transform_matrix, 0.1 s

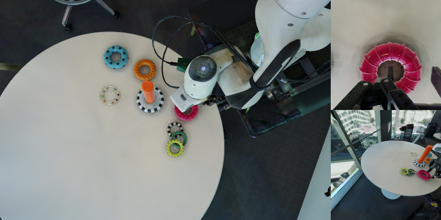R 373 72 58, -3 4 -100, -84 54 4, 51. Camera 568 238 1066, -8 -18 -98, -91 41 0
matrix: -0.538 -0.842 -0.029 0.373 -0.843 0.537 0.035 0.072 -0.014 0.043 -0.999 0.058; gripper: 0.051

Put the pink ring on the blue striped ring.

matrix: -0.509 -0.861 -0.004 0.376 -0.861 0.509 0.005 0.084 -0.002 0.006 -1.000 0.061; gripper: 0.050
